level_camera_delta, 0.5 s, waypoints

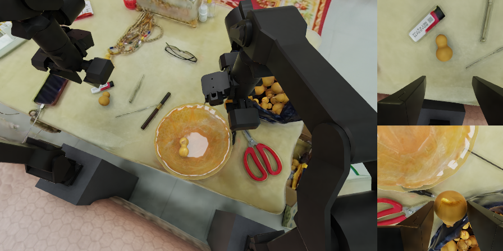R 108 441 244, -2 100 6, -9 -7 99, 33. L -284 441 312, 0 100 -1, 97 0 -26, 50. Camera 568, -1 92 38, 100 1 0

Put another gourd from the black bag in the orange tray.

R417552453491542500495 L500500500500500500499
